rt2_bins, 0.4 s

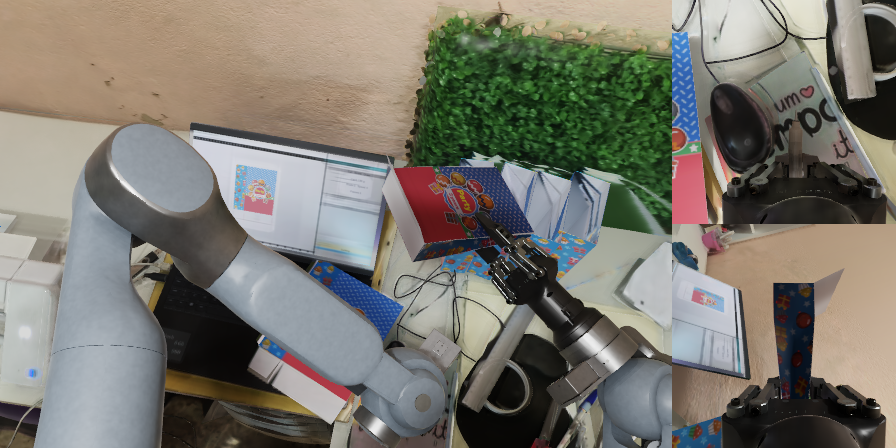R 493 -72 275, 67 74 6, 15 -21 97, 29. L 282 -32 20, 12 -12 -98, -50 -86 4, 16. Camera 98 55 930, 48 9 -87, 18 -98 0

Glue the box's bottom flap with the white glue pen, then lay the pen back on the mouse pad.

0 131 125 127 117 117 118 255 127 128 128 128 129 129 255
